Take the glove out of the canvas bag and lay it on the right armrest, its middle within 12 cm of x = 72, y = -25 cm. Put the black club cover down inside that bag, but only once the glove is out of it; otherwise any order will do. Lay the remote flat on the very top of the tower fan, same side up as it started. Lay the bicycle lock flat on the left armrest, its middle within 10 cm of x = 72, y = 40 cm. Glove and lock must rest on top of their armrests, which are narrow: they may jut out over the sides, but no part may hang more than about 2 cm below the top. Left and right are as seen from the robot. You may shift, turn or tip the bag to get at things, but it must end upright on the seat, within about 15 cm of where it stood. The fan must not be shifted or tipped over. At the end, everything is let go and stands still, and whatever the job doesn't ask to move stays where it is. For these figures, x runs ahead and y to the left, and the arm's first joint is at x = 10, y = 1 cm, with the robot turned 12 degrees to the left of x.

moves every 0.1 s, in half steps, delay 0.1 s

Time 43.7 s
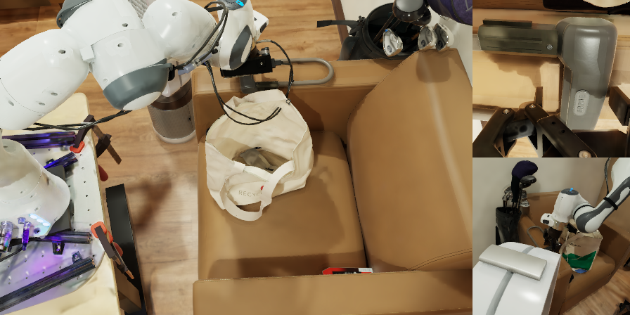C562 R507775462512598515401513494077e450642374

R491506491
R493504492
R493502492
R494500494
R494498497
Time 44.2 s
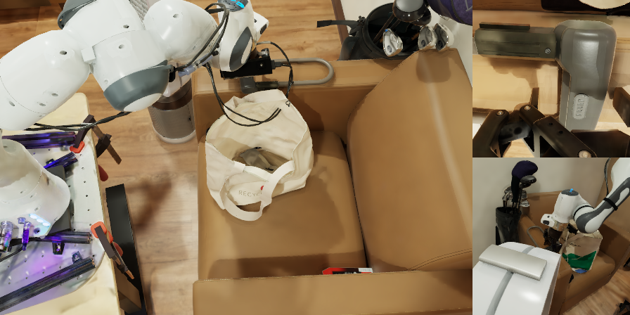C562 R507776462511598515401512494077e450643374

R494498497
R495498498
R492452490
R490406482
R492374468498510505500
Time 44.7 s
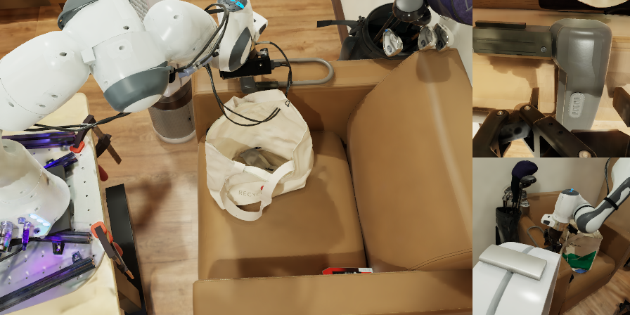C562 R506773463510598516401511494077e450640371

R491360455500520512500
R491366446501530518491
R490378440501536522491
R490388440503540526489
R491392441504542528495
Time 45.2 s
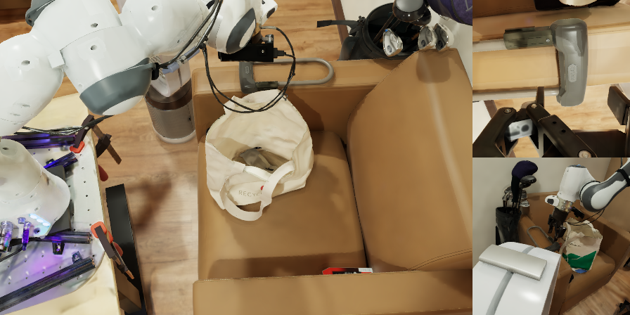C562 R507751457504598518400503509067e445628362

R491394446505542527490
R492394448505544527495
R492392448505546527491
R493392449504548528495
R493392449504548528490
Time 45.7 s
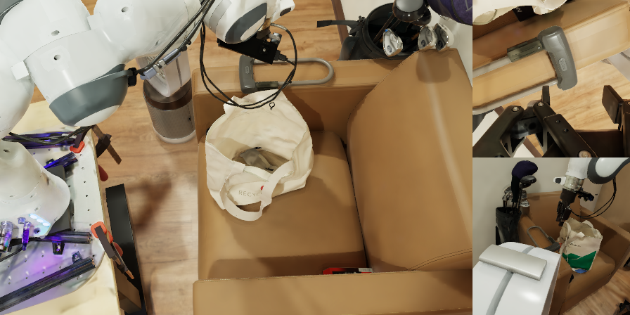C562 R508731449493597525407485533055e440619352

R494390451505548529495
R491422464503536521500
R492452477498522513500
R490480490497512506500
R488492500497508506500
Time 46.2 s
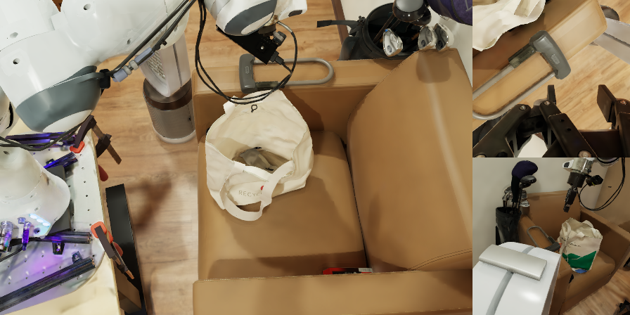C562 R509717442487594531418472550047e433613346

R490494499497508504500
R495492498497508504500
R496492497496506502500
R498494496
R498496496
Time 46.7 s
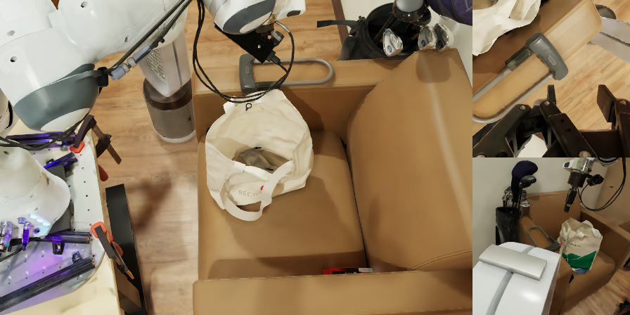C562 R507716442486594531420471553047e433613347

hold
hold
R502504499
R503504501
hold
